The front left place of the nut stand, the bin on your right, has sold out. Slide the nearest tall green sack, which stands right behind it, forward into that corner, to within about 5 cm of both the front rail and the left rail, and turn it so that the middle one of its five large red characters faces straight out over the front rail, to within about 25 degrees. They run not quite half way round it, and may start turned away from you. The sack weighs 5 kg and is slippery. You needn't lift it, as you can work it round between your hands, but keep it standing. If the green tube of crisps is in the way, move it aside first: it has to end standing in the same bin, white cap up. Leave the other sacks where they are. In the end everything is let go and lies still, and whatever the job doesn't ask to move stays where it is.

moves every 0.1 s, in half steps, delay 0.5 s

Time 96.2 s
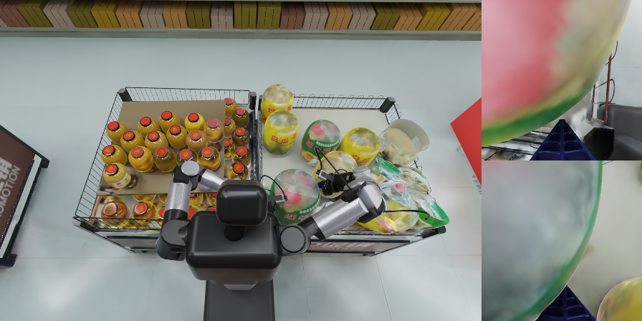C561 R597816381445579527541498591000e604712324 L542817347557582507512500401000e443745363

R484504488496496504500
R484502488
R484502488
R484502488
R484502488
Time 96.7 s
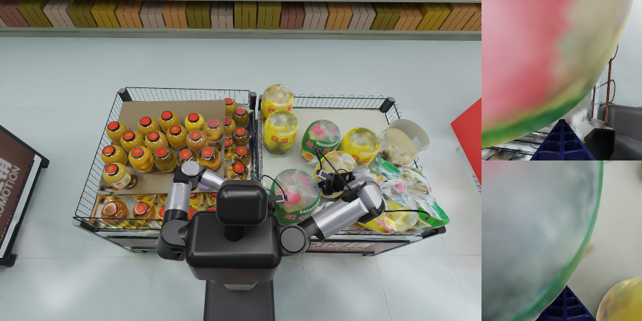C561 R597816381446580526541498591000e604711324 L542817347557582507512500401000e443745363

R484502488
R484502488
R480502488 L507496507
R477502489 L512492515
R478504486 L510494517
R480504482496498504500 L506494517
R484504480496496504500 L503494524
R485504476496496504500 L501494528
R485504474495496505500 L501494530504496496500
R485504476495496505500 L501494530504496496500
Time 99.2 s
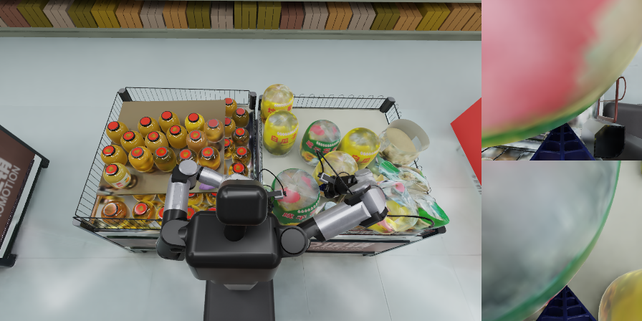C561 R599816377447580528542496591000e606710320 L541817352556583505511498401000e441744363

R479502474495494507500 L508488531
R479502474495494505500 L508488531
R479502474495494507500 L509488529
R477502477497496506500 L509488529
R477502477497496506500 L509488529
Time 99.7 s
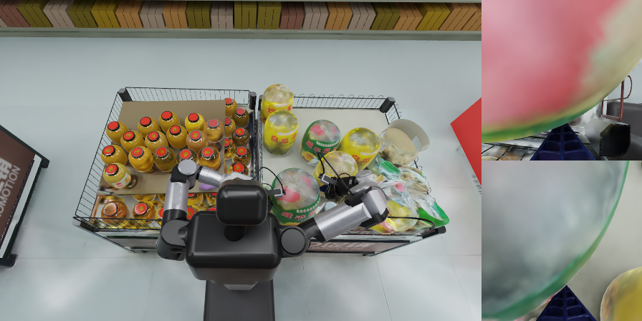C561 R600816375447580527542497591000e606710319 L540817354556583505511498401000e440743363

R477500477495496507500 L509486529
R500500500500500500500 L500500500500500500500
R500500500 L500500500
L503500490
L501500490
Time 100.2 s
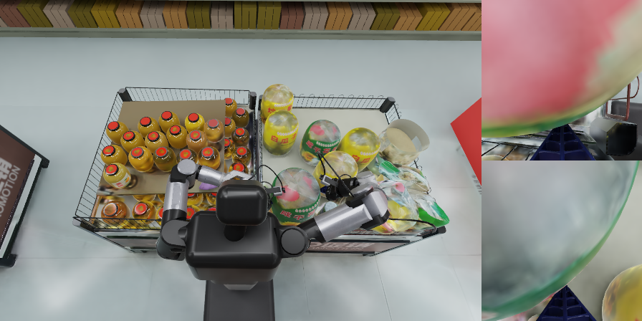C561 R600816373447580527541497591000e607710318 L539817356555583505511499401000e439743363

L501500492
hold
hold
hold
R485498496 L506496497
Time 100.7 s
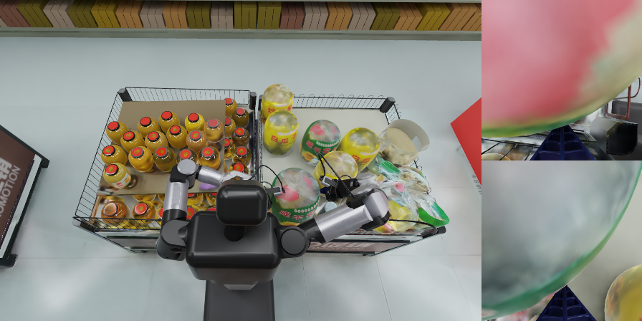C561 R600816373446580527541497591000e607710317 L539817356555583506512499401000e439743363

R473498493 L512492497
R475498493 L508492503
R477498491496498504500 L503494512
R480500486497498506500 L504494520
R480500484499496506500 L503492526
R480500484497496506500 L503492526
R480500484497496506500 L505490526
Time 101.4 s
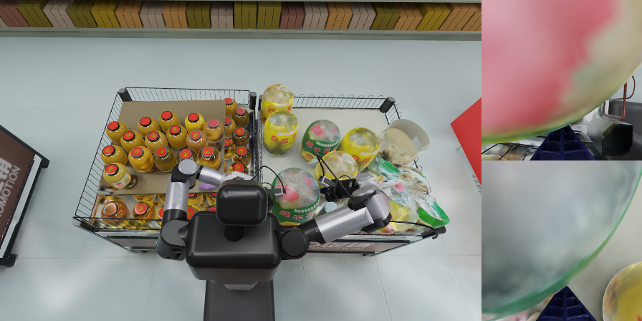C561 R600816373449581528542495591000e607709315 L540816355555584505511499401000e440743363

R482500484496498504500 L507490525
R482498484496498504500 L507490527
R482498486497496506500 L509488527504500496500
R482498486497496506500 L511488525504500496500
R482498484497498506500 L511488527504498496500
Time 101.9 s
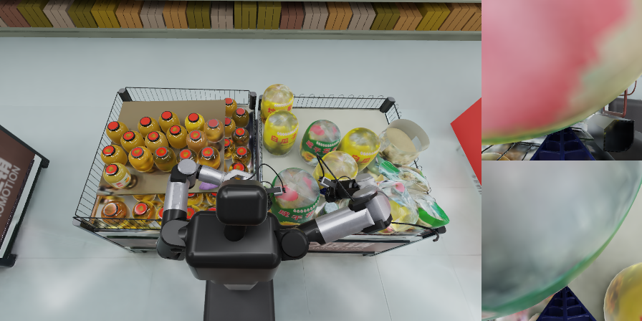C561 R600816372448581529542495590000e608709314 L539817356554584503511497401000e440742363

R482498484497498506500 L511486527503498494500
R480498486496496504500 L511486525503498494500
R480498486496496504500 L513486525503498494500
R480498486497498506500 L513486523503498494500
R480498486497498506500 L513486523503498494500
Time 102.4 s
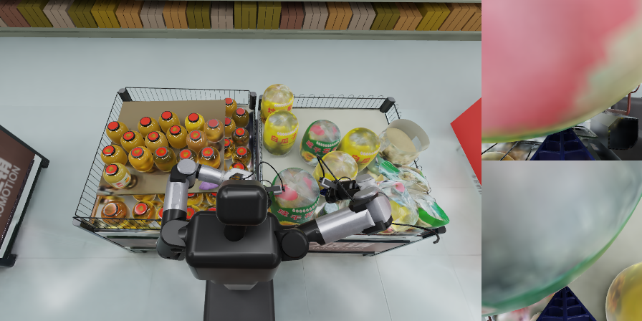C561 R600816371448581528542495591000e608709313 L538817358553585503510497401000e439742364

R480498486497498506500 L515486522503498494500
R480498486497498506500 L515486522503498494500
R480498486497496506500 L515484522503500494500
R478498486499496506500 L514484520503500494500
R478498486499496506500 L514484520503498494500
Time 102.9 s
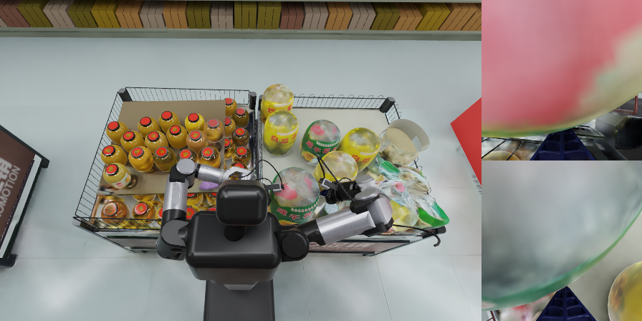C561 R600816369448581528542496591000e608708312 L538817360554584504510498401000e439742364

R478496486497498506500 L514484520503498494500
R478496486497498506500 L516484520503500494500
R479496488497496506500 L516484518501500494500
R479496490499496506500 L516484518501500494500
R479496488499496506500 L518484518503500494500
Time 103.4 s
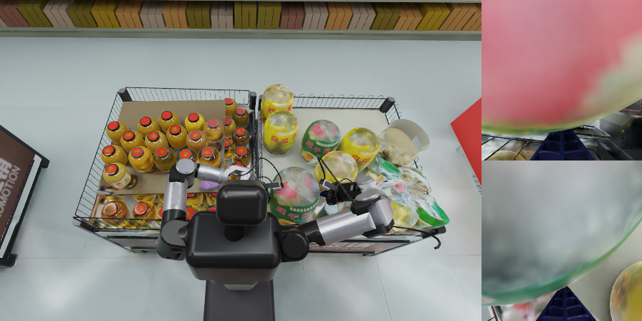C561 R600816368448581528542496591000e609709311 L538817362553584504510498401000e438742364

R479496488497498506500 L518484518503498494500
R479496488497498506500 L518482516503500492500
R479496488499498506500 L518482516503500492500
R479496488499498506500 L518482516501500492500
R479496490498498504500 L520484514501500494500
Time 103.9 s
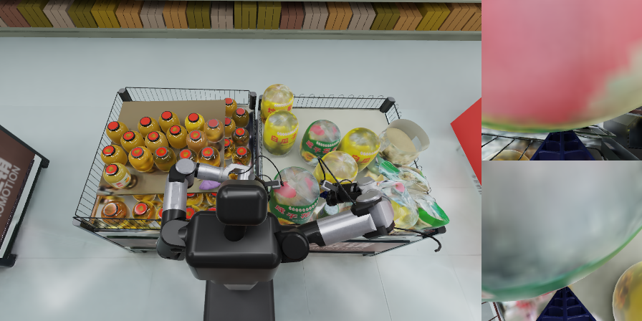C561 R600816367448581527542496591000e609708310 L537817365553585504511498401000e438742364

R479496490496496504500 L520484514501500494500
R479496490499496506500 L520482512503500494500
R479496490499498506500 L521482510503500492500
R479496490499498506500 L521482510503502492500
R479496490499498506500 L521482510501502492500
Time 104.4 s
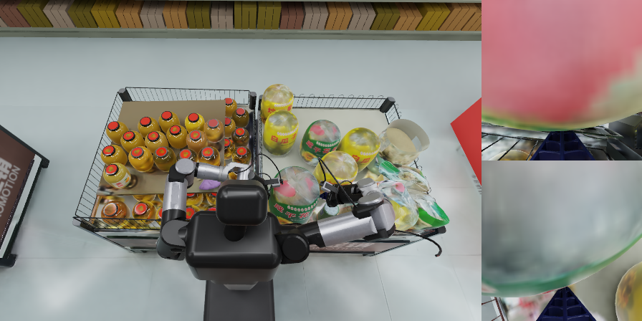C561 R600816365447581527542497591000e610709308 L537817367553584505511499401000e438741364

R479496490497498506500 L521482510501500492500
R479496490497498506500 L521484510501500492500
R479494490499498506500 L521484510501502492500
R479494490499498506500 L521482510501502492500
R479494492499498506500 L523482507501500492500
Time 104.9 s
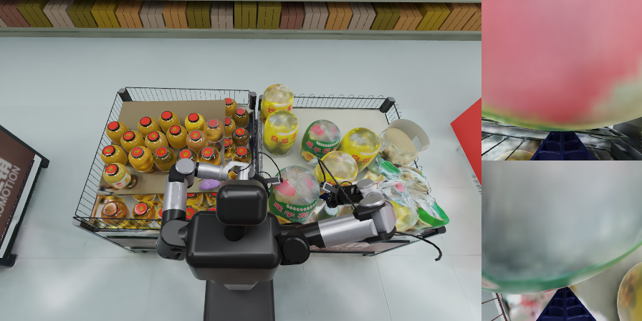C561 R600816364447581527541497591000e610709306 L537817369553584505511499401000e438741364

R479494492499498506500 L523482507501500492500
R479494492499498506500 L523484507501500492500
R479494492499498506500 L523484505501502492500
R479496490499498506500 L523484503501502492500
R479496492499498506500 L523482503499500492500
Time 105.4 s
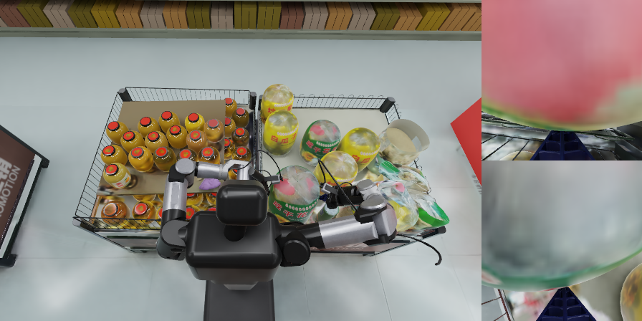C561 R599815363447581526541497591000e611709304 L537817371554584505511499401000e438741364

R479496492499498506500 L525482503499502494500
R479494492499498506500 L525484505501502494500
R479494492499500506500 L525484503501502492500
R479494492499500506500 L524482501501502492500
R479496492499498506500 L524484501501500492500
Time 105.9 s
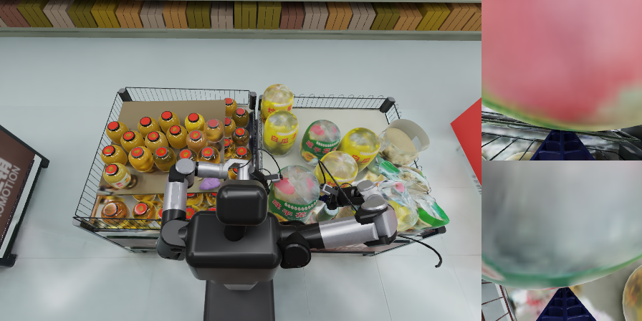C561 R599815362447581526541498591000e611709303 L537817374554584506512500401000e438741364

R479496494499498506500 L524484501501502492500
R479494492499498506500 L526484501501502492500
R479494492499498506500 L526484501499502492500
R479494494 L526482501499502492500
R479494494501500506500 L526482499501502492500
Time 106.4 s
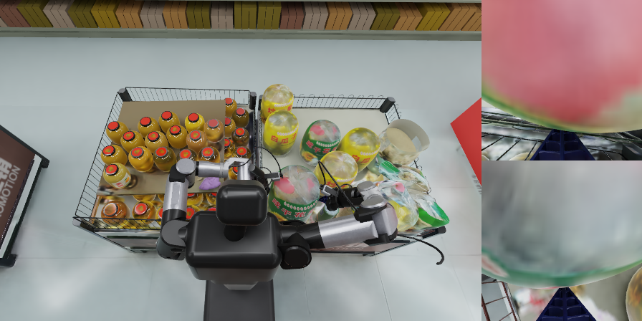C561 R599815360447581525541498591000e610707304 L538817376553584506512500401000e439741364

R479496494501500506500 L526482499501502492500
R479496494 L526484499499502492500
R479494494499498506500 L526484499499502492500
R479494494499500506500 L526484497501502492500
R479494494 L526484497501502492500
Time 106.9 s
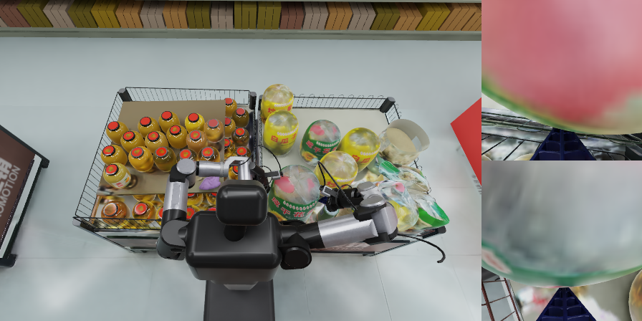C561 R598815359446581525540498592000e609706305 L538817378554584506512500401000e439741364

R479494496 L528484497499502492500
R479494496 L528484497499504492500
R481494496 L528484495499504492500
R479494496 L528484495499502492500
R480496498 L527484493499502492500
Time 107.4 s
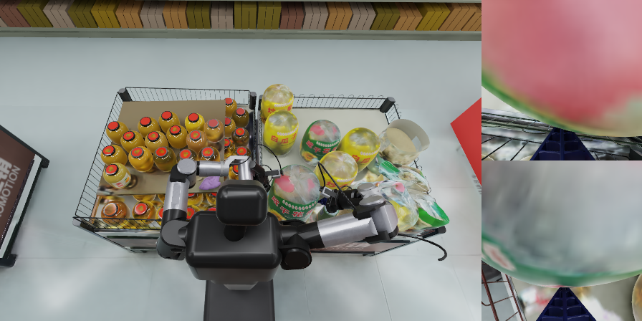C561 R597815357446580525540499592000e609705305 L539817379554584507512501401000e440742364

R480496498501498506500 L525484493499502492500
R479494496501498506500 L527484493499502492500
R479494496501500506500 L528484495499502492500
R479494496 L528484495499504492500
R484496500 L523486491499504492500
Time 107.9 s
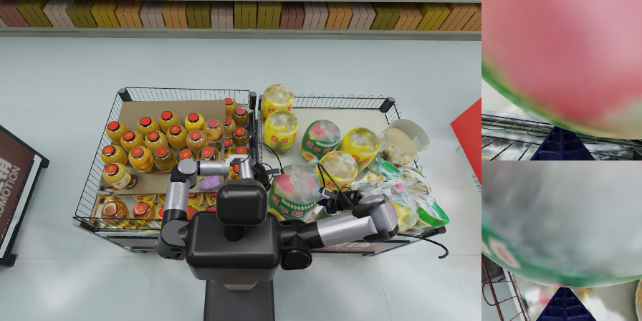C561 R597815356446580524540499592000e608703305 L539816381554584507512501401000e441742363

R488496501 L521488489499502492500
R490496503 L519490490499502492500
R492496503 L517490490499502494500
R494498503 L515492490499502494500
R496498502 L513492490499502494500
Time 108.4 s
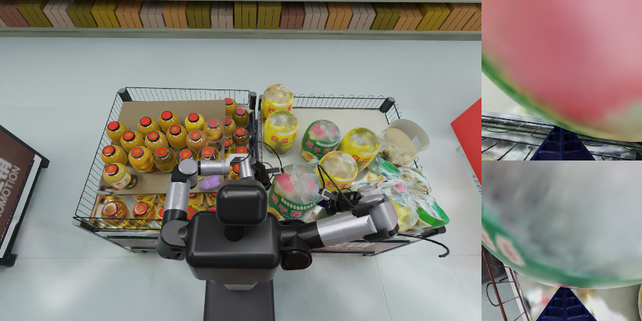C561 R596815355446580524540499592000e608703306 L540816383554584507512501401000e441742363

R498498504 L511494491499502494500
R500498504 L509494491
R502500504 L507496493
R502500504 L507496493
R502498504 L507496493
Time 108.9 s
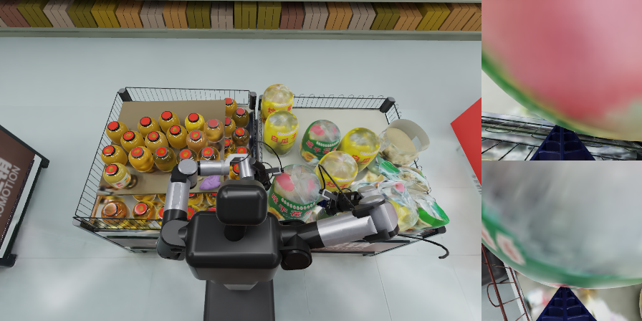C561 R596815354445580524540500592000e608704305 L540816383555583507512501401000e441742363

R502498504 L507496493
R502498504 L507496493
L507496493
L507496493
L507496493
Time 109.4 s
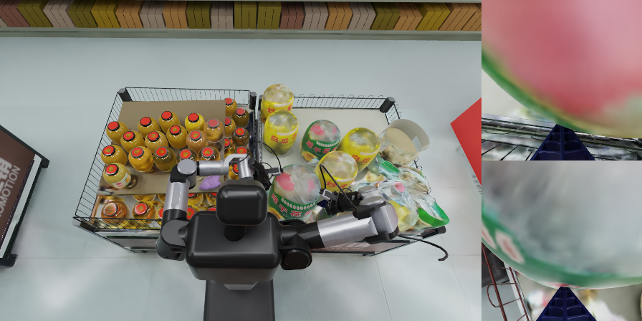C561 R596815355443579524539500592000e609705305 L540816383556582507512501401000e440743363

L507496493
L507496493
L507496493
L507496493
L507496493
L507496493
R509498495 L497494494
R517494492 L487492495
R523490491500500500514 L478492501500502500514
R523488493500498500506 L472492505500500502505
R523486493500498498508 L474488505500500502506
R519482492500500498505 L478484505
R515478492500500500519 L482478504500500500519
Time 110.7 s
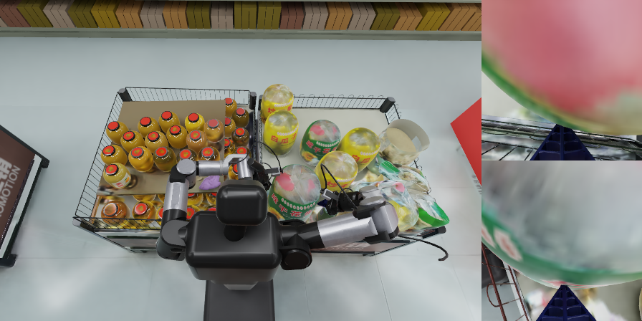C561 R597814354443578525540500592000e609705305 L540816382557582507511500401000e439742364

R515478492500500500515 L485476506500500500516
R515476494500500498522 L485474506500500500523
R513476494500498498515 L485474506500500500516
R511476495500498500522 L487474506502500500522
R514476496500500500515 L487474506502500502515
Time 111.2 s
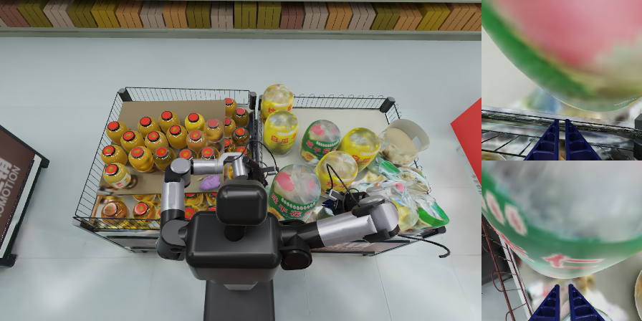C561 R601811353443578525540500592010e608703305 L535813382557582506510500401008e434741364

R514474496500500498521 L488472503500500502521
R512474497500500498514 L489470505500500500515
R510474497500500498520 L489472505500500500521
R509474495500500500514 L491472505500498500514
R507474495500500500520 L493472505502500500520
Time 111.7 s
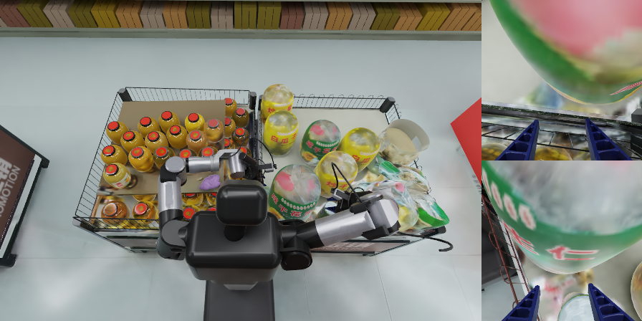C561 R605804351442578524539501592048e606699307 L531806383557582506510500401047e430737364

R510474497500500498514 L491472505502500500514
R510474497500498498520 L488472503500500500521
R510474497502498500514 L490472503500500502514
R506484499502500500507 L495482505500500502508
R504496500 L498492502
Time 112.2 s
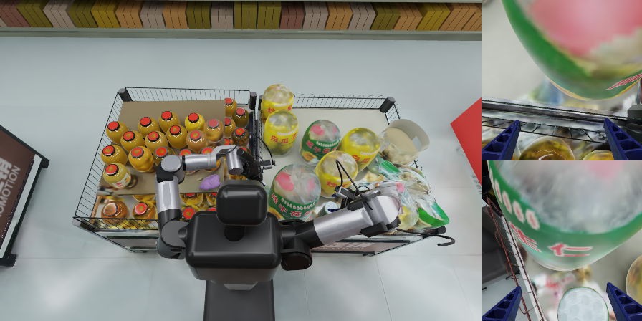C561 R607798350443578524540501592080e604695308 L529799384557582506510500401080e427733364

L496500504
L496500504
L496500502
hold
hold
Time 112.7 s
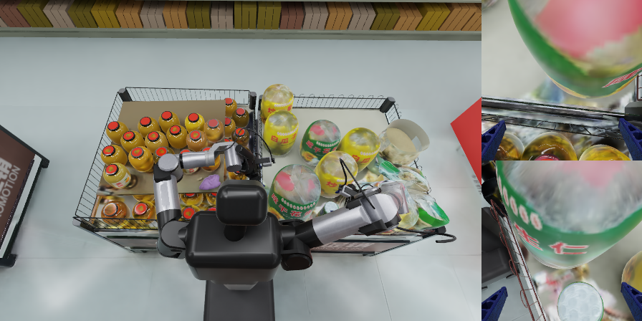C561 R609792350443578525540500592103e602693308 L527794384557582506510500400103e426730364

hold
hold
hold
hold
hold
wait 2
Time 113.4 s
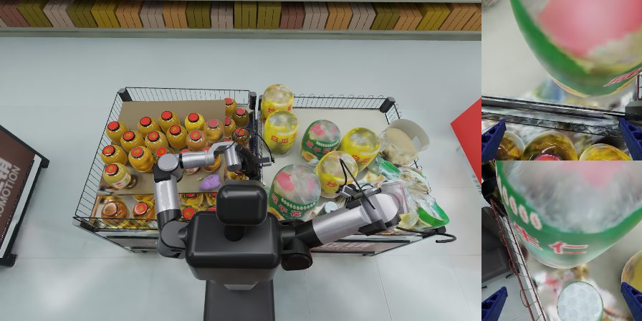C561 R609792350443578525540500592103e602693308 L527794384557582506510500401103e426730364

hold
hold
hold
hold
hold
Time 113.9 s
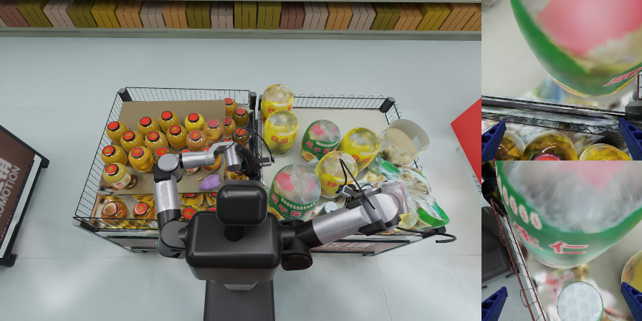C561 R609792350443578525540500592103e602693308 L527794384557582506510500401103e426730364

done
